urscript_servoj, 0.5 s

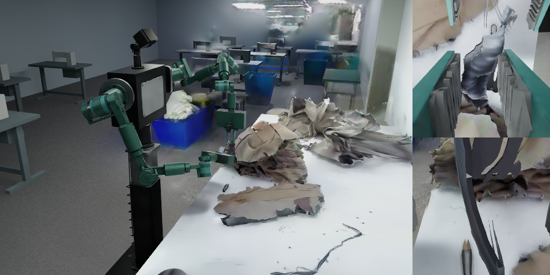R joints -69 86 71 -73 76 56 -74, 425 63 241, 8 94 -34, 100 -9 -1, 76. L joints -27 91 39 -72 -132 66 21, 442 93 330, 0 1 -100, -100 0 0, 22. Camera 949 -1676 1015, -32 88 -34, 94 34 0
servoj([-1.2074, 1.4977, 1.2411, -1.2759, 1.3262, 0.9824, -1.2831]) # right
rq_move(13) # right
servoj([-0.4748, 1.5918, 0.6892, -1.2485, -2.3033, 1.1570, 0.3749]) # left
rq_move(185) # left

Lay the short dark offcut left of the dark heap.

servoj([-1.2064, 1.5008, 1.2404, -1.2720, 1.3252, 0.9805, -1.2850]) # right
rq_move(140) # right
rq_move(255) # left
